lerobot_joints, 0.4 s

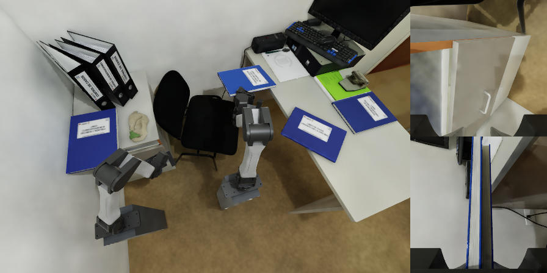R joints -15 113 47 52 24 88, 493 -468 100, 75 -62 -21, -24 4 -97, 29. L joints -47 126 43 15 -32 37, 294 151 -114, 61 12 -79, -77 -16 -62, 36. Camera -92 -87 906, 41 -12 -91, -29 -96 0
{"right_j1.pos": -15.0, "right_j2.pos": 112.7, "right_j3.pos": 47.2, "right_j4.pos": 52.5, "right_j5.pos": 23.9, "right_j6.pos": 88.1, "right_grip.pos": 40, "left_j1.pos": -47.5, "left_j2.pos": 126.2, "left_j3.pos": 43.5, "left_j4.pos": 15.1, "left_j5.pos": -31.7, "left_j6.pos": 37.1, "left_grip.pos": 49}

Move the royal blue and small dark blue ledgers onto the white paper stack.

{"right_j1.pos": -18.7, "right_j2.pos": 114.3, "right_j3.pos": 52.1, "right_j4.pos": 64.6, "right_j5.pos": 25.3, "right_j6.pos": 88.6, "right_grip.pos": 0, "left_j1.pos": -47.5, "left_j2.pos": 126.2, "left_j3.pos": 43.5, "left_j4.pos": 15.1, "left_j5.pos": -31.7, "left_j6.pos": 37.1, "left_grip.pos": 49}
